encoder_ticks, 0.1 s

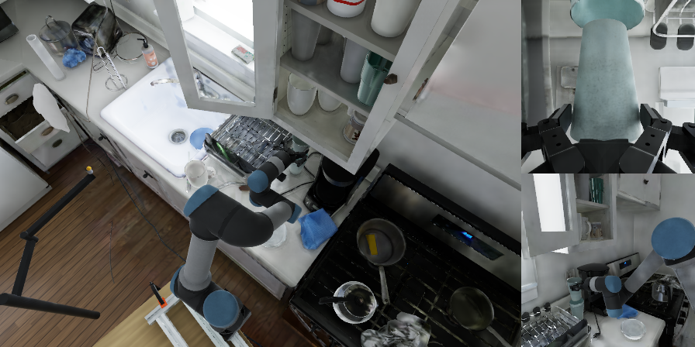R joints -174 -62 115 -218 -95 -179, 681 184 260, 97 1 -25, -1 100 0, 75. Camera 3 -178 1457, 35 29 -89, 64 -76 0
68,1340,3360,-436,966,13,75

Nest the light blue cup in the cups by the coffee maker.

71,1372,3372,-477,963,15,35
